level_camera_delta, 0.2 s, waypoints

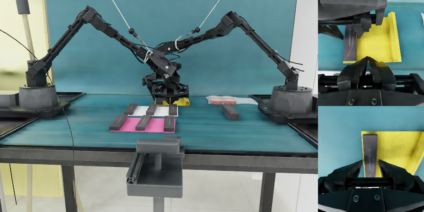R 2 244 1178, 1 100 1, 100 -1 -1, 43. L 49 250 1109, 4 70 71, 100 -2 -4, 0. Camera 265, 0 23 97, 100 0 0

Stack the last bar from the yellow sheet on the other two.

R501502500499501499472 L496506501499498502501
